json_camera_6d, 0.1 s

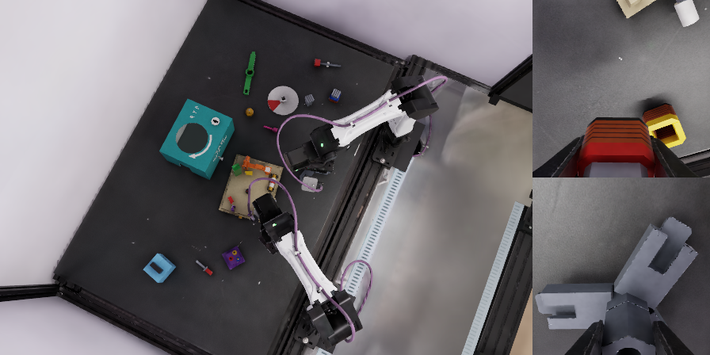R 148 -38 1349, -1 22 98, -98 -18 3, 24. L 37 175 1269, 1 22 97, 75 -65 14, 32. Camera 1369, 0 -22 -98
{"right": {"position": [0.148, -0.038, 1.349], "rotation": [-0.183, 0.959, -0.217, -0.983, -0.180, 0.035], "gripper": 0.024}, "left": {"position": [0.037, 0.175, 1.269], "rotation": [-0.667, -0.725, 0.174, 0.745, -0.652, 0.139], "gripper": 0.032}}

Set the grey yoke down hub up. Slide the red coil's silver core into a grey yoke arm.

{"right": {"position": [0.148, -0.058, 1.346], "rotation": [-0.035, 0.975, -0.220, -0.999, -0.037, -0.005], "gripper": 0.000}, "left": {"position": [0.035, 0.169, 1.261], "rotation": [-0.676, -0.721, 0.153, 0.737, -0.659, 0.149], "gripper": 0.000}}
